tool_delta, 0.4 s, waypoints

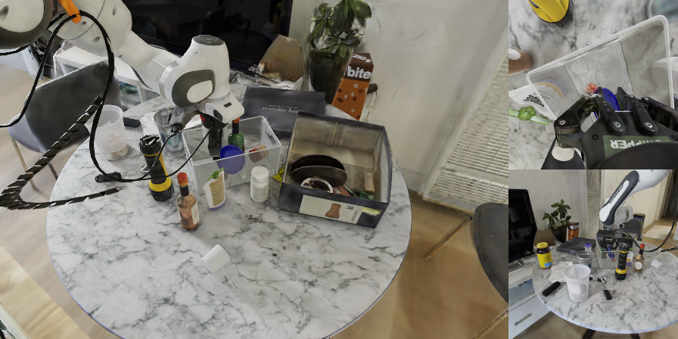R -96 668 743, -1 100 1, 4 -1 100, 34. Camera 742, 1 70 71, 100 -2 0

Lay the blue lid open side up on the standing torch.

R499502500500500500501
